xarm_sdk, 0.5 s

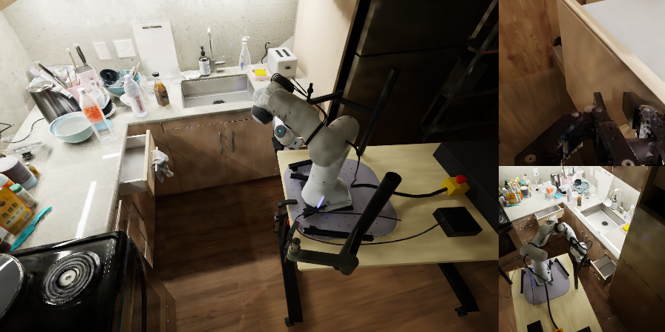R 546 -25 -222, 45 -42 -79, 89 16 43, 26. Camera -673 349 881, 70 -4 -72, -5 -100 0
arm.set_servo_cartesian([546.1, -25.2, -221.6, 151.4, 26.6, 86.4])
arm.set_gripper_position(254)

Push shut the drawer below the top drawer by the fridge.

arm.set_servo_cartesian([665.3, -2.4, -213.6, 130.9, 29.3, 82.7])
arm.set_gripper_position(252)
